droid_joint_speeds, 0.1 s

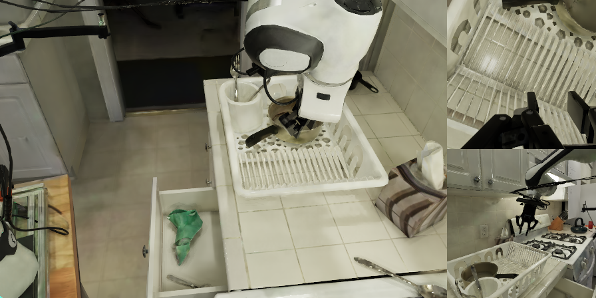R joints 22 20 -32 -105 36 122 50, 653 -3 220, 12 34 -93, 96 19 20, 31. Camera 298 -494 706, 25 69 -68, 94 -34 0

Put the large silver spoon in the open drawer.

[-0.03, 0.21, -0.17, 0.03, -0.54, 0.39, -0.26, 0.64]
